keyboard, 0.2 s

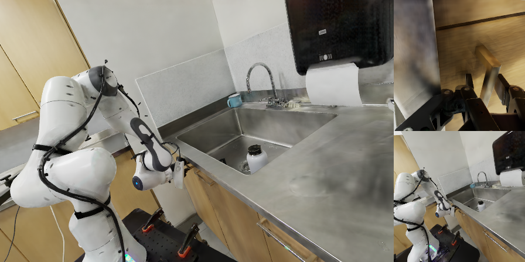R -228 505 975, 52 37 77, -34 92 -22, 33. Camera 659, -11 31 94, 94 33 0

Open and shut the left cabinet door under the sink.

> a10 r7 s15 x1
